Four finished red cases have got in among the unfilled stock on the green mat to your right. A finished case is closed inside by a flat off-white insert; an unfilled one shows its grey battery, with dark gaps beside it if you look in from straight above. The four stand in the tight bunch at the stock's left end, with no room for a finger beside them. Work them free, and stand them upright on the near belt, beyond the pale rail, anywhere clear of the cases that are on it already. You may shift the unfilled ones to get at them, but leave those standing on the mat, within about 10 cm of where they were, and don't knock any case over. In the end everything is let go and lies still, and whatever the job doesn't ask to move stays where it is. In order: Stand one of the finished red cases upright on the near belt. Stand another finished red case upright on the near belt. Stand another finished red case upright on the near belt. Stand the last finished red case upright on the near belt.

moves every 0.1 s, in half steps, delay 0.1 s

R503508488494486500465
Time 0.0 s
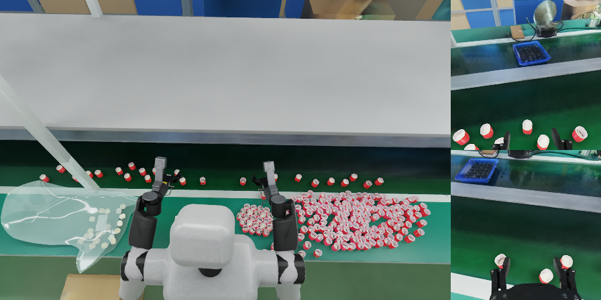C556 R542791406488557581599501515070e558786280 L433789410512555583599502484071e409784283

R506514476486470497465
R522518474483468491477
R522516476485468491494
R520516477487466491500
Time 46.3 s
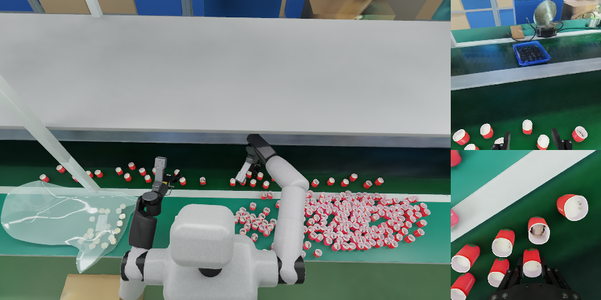C556 R531822424501600500416501555026e557721357 L433789410512555583599502484071e409784283

hold
R500500500500500500515
R500498500500500500515
R500496500500500500511
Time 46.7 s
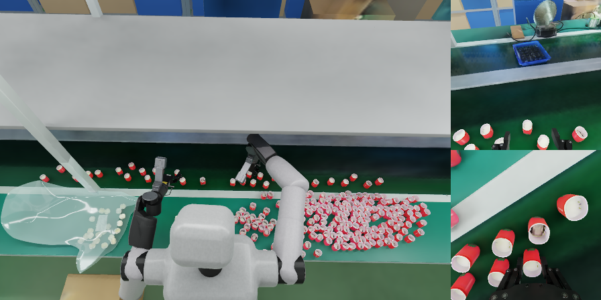C556 R531822424501600500416501555033e557721357 L433789410512555583599502484071e409784283

R500494500
R502472500
R502450500
R500422504
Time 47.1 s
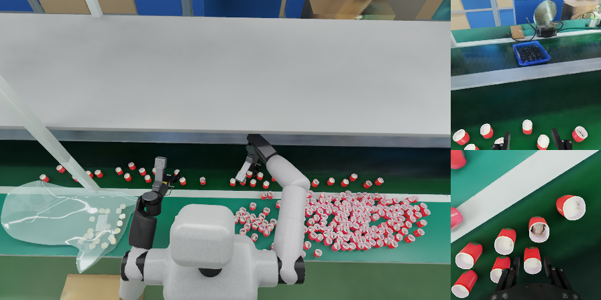C556 R531818423501600500416501555039e558719357 L433789410512555583599502484071e409784283

R500408504
R500440506
R500478504
hold
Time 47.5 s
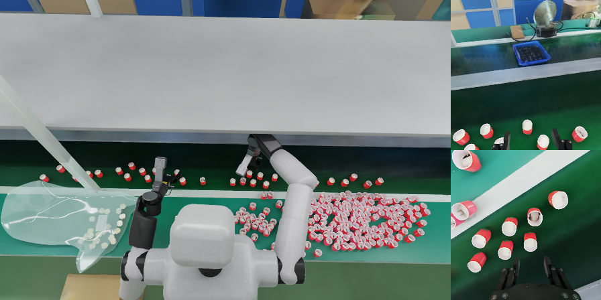C556 R531805424501600501416501555039e561711356 L433789410512555583599502484071e409784283

hold
hold
hold
hold
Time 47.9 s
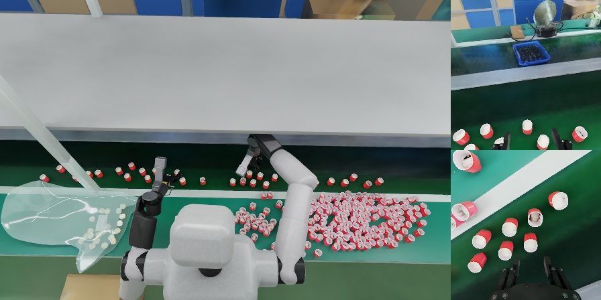C556 R531805424501600500416501555039e561711356 L433789410512555583599502484071e409784283

hold
hold
hold
hold
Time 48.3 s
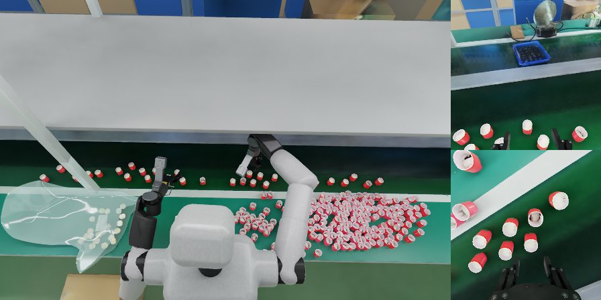C556 R531805424501600500416501555039e561711356 L433789410512555583599502484071e409784283

hold
hold
hold
hold
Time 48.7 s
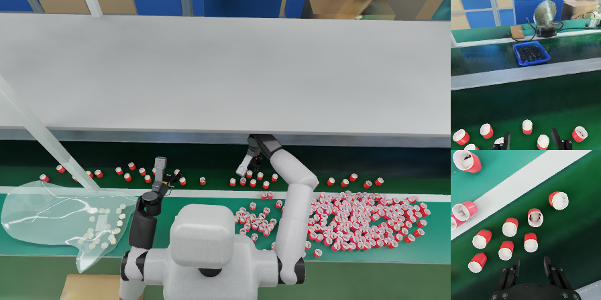C556 R531805424501600500416501555039e561711356 L433789410512555583599502484071e409784283

done
